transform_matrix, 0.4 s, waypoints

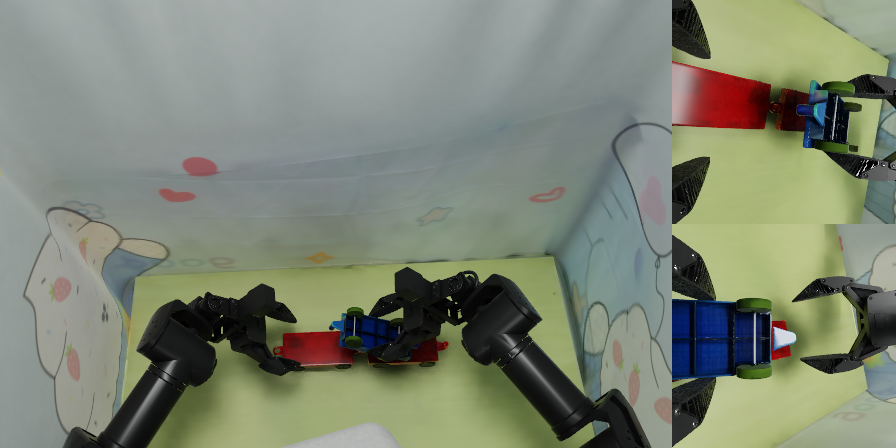R 447 -80 138, -2 71 -70, 99 -10 -13, 74. L 446 64 104, -3 -70 -71, -99 -8 12, 92. Camera 52 -16 1376, 47 -1 -88, -5 -100 -2
right matrix: 0.168 0.986 -0.022 0.447 0.695 -0.102 0.712 -0.080 0.699 -0.135 -0.702 0.138; gripper: 0.074
left matrix: 0.142 -0.989 -0.034 0.446 -0.709 -0.078 -0.700 0.064 0.690 0.124 -0.713 0.104; gripper: 0.092

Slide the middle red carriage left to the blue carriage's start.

right matrix: 0.059 0.998 -0.010 0.450 0.867 -0.046 0.497 -0.108 0.495 -0.037 -0.868 0.115; gripper: 0.060
left matrix: 0.030 -0.999 -0.020 0.453 -0.872 -0.016 -0.490 0.057 0.489 0.032 -0.872 0.081
